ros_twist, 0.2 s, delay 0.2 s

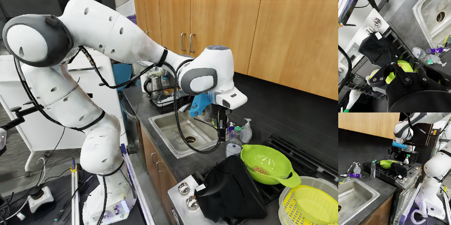R 431 -137 430, 18 -2 -98, 72 69 11, 46. Camera 3 -517 834, 39 79 -48, 88 -47 -5

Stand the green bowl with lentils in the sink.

twist: {linear: {x: 0.066, y: -0.170, z: -0.080}, angular: {x: -0.07, y: -0.05, z: -0.24}}
gripper: {position: 0.045}
